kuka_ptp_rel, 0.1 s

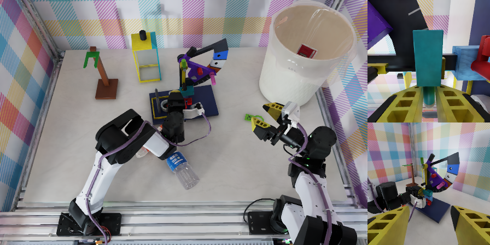R joints -17 50 14 42 -64 6, 268 -231 243, 68 73 4, 73 -68 -1, 55. L joints -45 132 58 74 -46 91, 450 28 101, 100 1 0, 0 0 -100, 15. Camera -166 -6 948, 50 1 -87, -1 -100 -1

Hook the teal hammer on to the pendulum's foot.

R: GRIP(55.5)
L: PTP_REL {A1 0.05, A2 0.22, A3 0.38, A4 -0.45, A5 -0.32, A6 -0.06}
L: GRIP(0.0)
